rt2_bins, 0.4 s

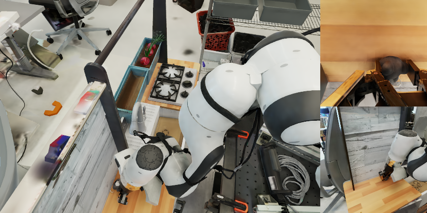R 668 167 125, 34 4 -94, -11 99 0, 43. Camera 453 380 945, 19 -61 -77, -95 -30 0

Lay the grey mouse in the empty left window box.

0 122 128 160 128 128 128 247
